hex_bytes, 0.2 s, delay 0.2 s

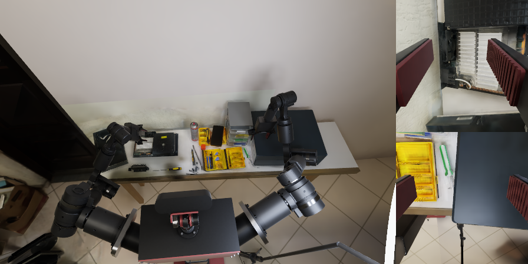R 338 1143 674, 0 100 5, 100 0 8, 86. L -367 1173 722, 16 89 42, 3 42 -91, 54. Camera 1353, -2 84 54, 100 3 0

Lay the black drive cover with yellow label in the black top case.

8008008008008008000008257D681980380780157C
